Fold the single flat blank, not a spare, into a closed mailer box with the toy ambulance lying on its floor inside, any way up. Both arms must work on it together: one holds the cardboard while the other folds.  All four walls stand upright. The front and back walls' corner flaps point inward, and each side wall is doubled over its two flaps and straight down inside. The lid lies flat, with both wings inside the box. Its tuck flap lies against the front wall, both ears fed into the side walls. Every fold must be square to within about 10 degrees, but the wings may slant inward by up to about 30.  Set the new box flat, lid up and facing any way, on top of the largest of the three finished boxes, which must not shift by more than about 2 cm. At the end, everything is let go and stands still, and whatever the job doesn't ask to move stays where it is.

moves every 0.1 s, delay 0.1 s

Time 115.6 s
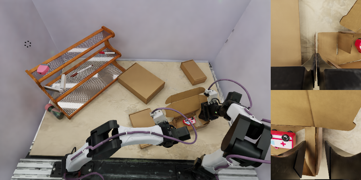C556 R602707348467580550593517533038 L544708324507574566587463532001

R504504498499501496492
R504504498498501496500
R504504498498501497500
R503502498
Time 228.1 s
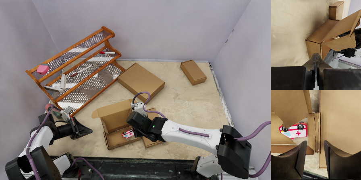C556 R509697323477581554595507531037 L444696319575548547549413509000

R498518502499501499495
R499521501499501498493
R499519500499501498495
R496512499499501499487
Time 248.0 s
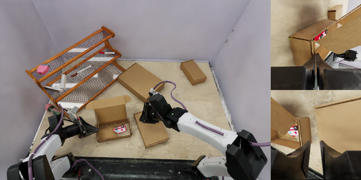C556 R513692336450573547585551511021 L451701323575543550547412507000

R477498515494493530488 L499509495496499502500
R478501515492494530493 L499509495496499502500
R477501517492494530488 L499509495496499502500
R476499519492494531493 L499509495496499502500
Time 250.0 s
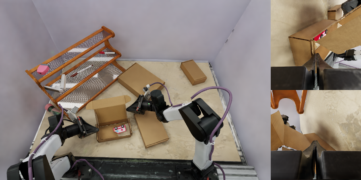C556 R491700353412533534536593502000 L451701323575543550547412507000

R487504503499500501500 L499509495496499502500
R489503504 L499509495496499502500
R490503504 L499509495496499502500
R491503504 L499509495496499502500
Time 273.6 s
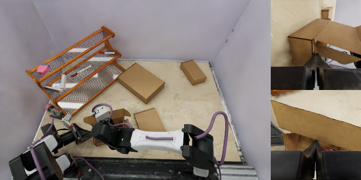C556 R463683326454549574585500553000 L447701317577531556532405509000

R503506500495500497500 L499509497498500504500
R502506498496500499500 L499509497498500504500
R501505498496500500500 L499509497498500504500
R500504499497500500500 L499509497498500504500
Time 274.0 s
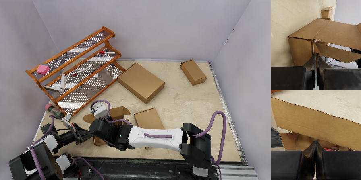C556 R464683327456553573585499552000 L447701317577531556532405509000

R500504499 L499509497498500504500
R500503499 L499509498498500504500
R500503499 L499509497498500504500
L499509497498500504500
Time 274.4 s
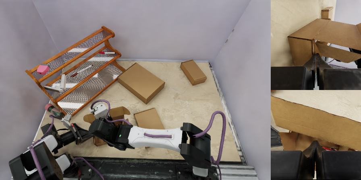C556 R464684327456554572585500552000 L447701317577531556532405508000

L499509497498500504500
L499509497498500504500
L499509497498500504500
L499509497498500504500
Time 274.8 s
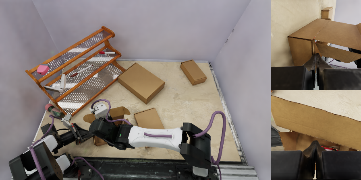C556 R464684326456554571585501552000 L447701317577531556532405508000

L499509497498500504500
R501502503498500498500 L499509497498500504500
R501503505496501496500 L499509497498500504500
R499503512493502494500 L499509497498500504500
R498503517491504493500 L499509497498500504500
R498504521489504492500 L499509498498500504500
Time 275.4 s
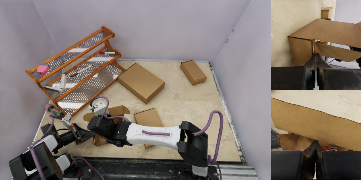C556 R463684328457557570586501551000 L447701317577531556532405508000

R499507522488505491500 L499509497498500504500
R499510521488505491500 L499509497498500504500
R499512520488505491500 L499509497498500504500
R500512514490504493500 L499509497498500504500
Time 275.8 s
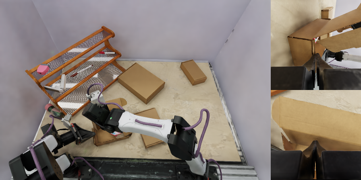C556 R460684337464565567589502546000 L447701317577531556531405508000

R501510510492503494500 L499509498498500504500
R504507501495502496500 L499509497498500504500
R504503495497501498500 L499509497498500504500
R508503483 L499509497497500504500
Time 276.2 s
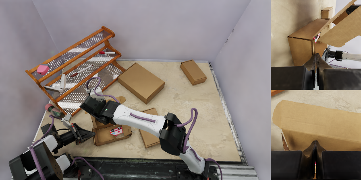C556 R459687343470572562591501542000 L447701317577531556531405508000

R512504474499501500500 L499509497497500504500
R521509466498502499500 L499509497498500504500
R525503461498504501500 L499509498498500504500
R523493466499506504500 L499509497498500504500
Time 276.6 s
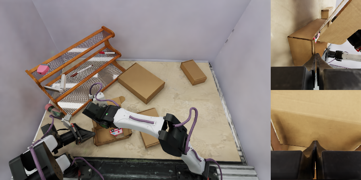C556 R464695336476577558591498541000 L447701317577531556531405508000

R521489475500508506500 L499509498498500504500
R520491483501508505500 L499509497497500504500
R517497489501507504500 L499509497497500504500
R513501493502505503500 L499509497497500504500
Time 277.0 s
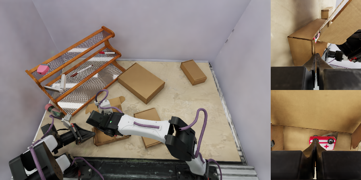C556 R471697327479580556593500536000 L447701317577530556531405508000

R509500496503504503500 L499509497497500504500
R506497497504503504500 L499509497497500504500
R503492498504502504500 L499509498497500504500
R503491499505501504500 L499509497497500504500
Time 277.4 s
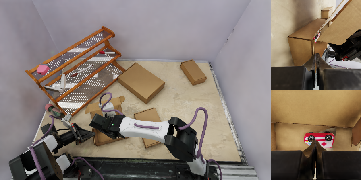C556 R474702326481581555595500532000 L447701317577530556531405508000

R502490500505501503500 L499509497497500504500
R503493500505500502500 L499509497497500504500
R503493501504500502500 L499509497497500504500
R503493501504500502500 L499509497497500504500
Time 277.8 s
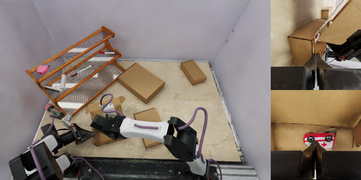C556 R474703326481581555595501532000 L447701317577530556532405508000

R504492500504500501500 L499509497497500504500
R504491500504500501500 L499509497497500504500
R504490500504500501500 L499509497497500504500
R504490500504500501500 L499509497497500504500
R504490500504500501500 L499509497497500504500
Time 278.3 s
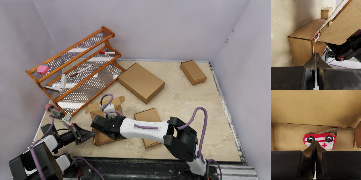C556 R474704326481581555595501532000 L447701317577530556532405508000

R503490500504500501500 L499509497497500504500
R501489501504500502500 L499509497497500504500
R499492501503500502500 L499509497497500504500
R499497501 L499509497497500504500
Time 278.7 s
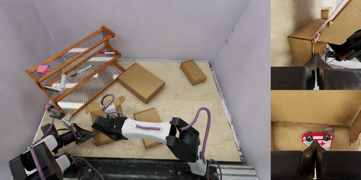C556 R475702326480579558595501532000 L447701317577530556532405508000

L499509498497500504500
R501504500 L499509497497500504500
R501504499 L499509497497500504500
R501504499 L499509497497500504500
R501504499 L499509497497500504500
R501504499 L499509497497500504500
R501504499 L499509497497500504500
R500503499 L499509497497500504500
R500503500 L499509497497500504500
R500502500 L499509497497500504500
R500505500 L499509497497500504500
R500507499 L499509497497500504500
R502514499500500500500 L499509498497500504500
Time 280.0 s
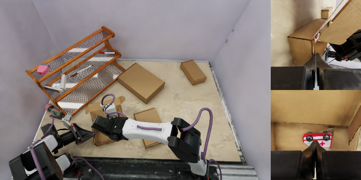C556 R475701326479578559595501531000 L447701317577530556532405508000

R505520498 L499509498497500504500
R505522498 L499509497497500504500
R503519498 L498509497497500504500
R498513500 L498509497497500504500
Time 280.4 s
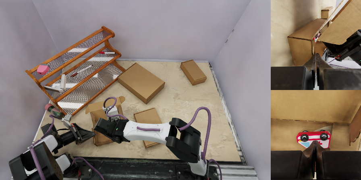C556 R478706325481579558595500531000 L447701317577530556532405508000

R497512500 L499509497497500504500
R499514500 L498509497497500504500
R500515500498500500500 L498509498497499504500
R499515498 L498509497497500504500
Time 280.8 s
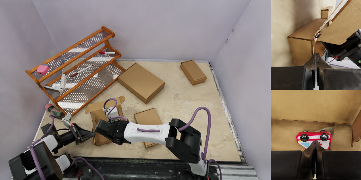C556 R477707325479577560595501532000 L447701317577530556531405508000

R497515497497500498500 L498509498497499505500
R492515495497500498500 L498509497497499505500
R488515494497500498500 L498509497497499505500
R484515493497500498500 L498509497496499504500
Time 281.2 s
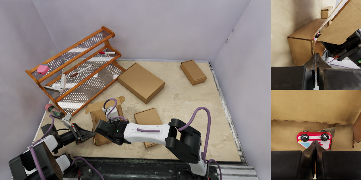C556 R476707325479576561595501532000 L447701317577530556532405507000

R484515492496500498500 L498509498496499504500
R489516493496501497500 L498509498496499504500
R494516493495501497500 L498509498496499504500
R499512494495501497500 L498509498496499504500
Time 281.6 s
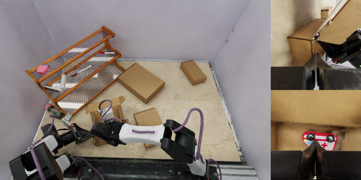C556 R471707324478576562594501533000 L447701317577530556532405507000

R502509494495501496500 L498509498496499504500
R507498494495500496500 L498509498496499504500
R513487495495500496500 L498509498496499504500
R520473495495500497500 L498509498496499504500
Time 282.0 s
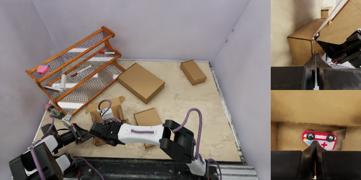C556 R471707324479576561595500532000 L447701317577530556532405507000

R526460496495500499500 L498509498496499504500
R528456500495501502514 L498509498496499504500
R529459504495502504514 L498509498496499504500
R534477508494503503530 L498509498496499504500
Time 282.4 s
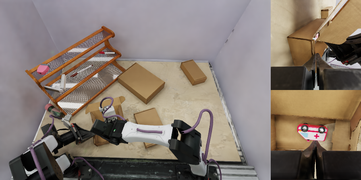C556 R476698323479577560595500532006 L447701317577530556532405507000

R536493509493503501520 L498509498496499504500
R527501504493502499514 L498509498496499504500
R520499503494501501520 L498509498496499504500
R514494503495500503518 L498509498496499504500
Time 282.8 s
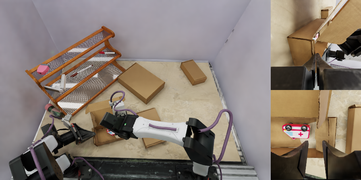C556 R486695326482579558596502527033 L447701317577530556532405507000

R517494503495500503513 L498509498496499504500
R513491505496501504500 L498509498496499504500
R507494505497501504507 L498509498496499504500
R503498504497500504507 L498509498496499504500
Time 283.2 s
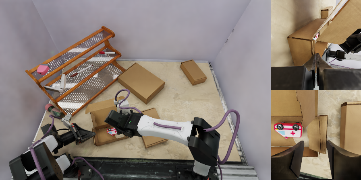C556 R491695327483581557597502525049 L447701317577530556532405507000

R502502503497500504505 L498509498496499504500
R502501503497500504500 L498509498496499504500
R500500503498500503500 L498509498496499504500
R497500502498499503500 L498509498496499504500
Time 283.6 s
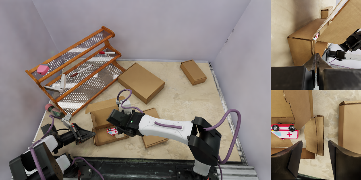C556 R492697328484581556597503524054 L447701317577530556532405507000

R496498501498499503500 L498509498496499504500
R497498501498499503500 L498509498496499504500
R498499500498499502500 L498509498496499504500
R499499500498499502500 L498509498496499504500
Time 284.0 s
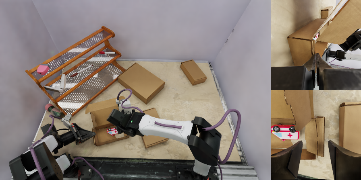C556 R492697328483581556597503524054 L447701317577530556532405507000

R499499500497499502500 L498509498496499504500
R499499500497499502500 L498509498496499504500
L498509498496499504500
L498509498496499504500
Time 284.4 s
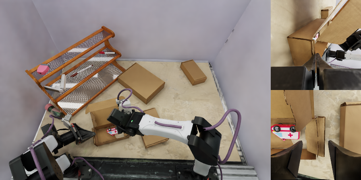C556 R492698328482581555597504525054 L447701317577530556532405507000

R499498500 L498509498496499504500
R499497500 L498509498496499504500
R499497500 L498509498496499504500
R500497501 L498509498496499504500
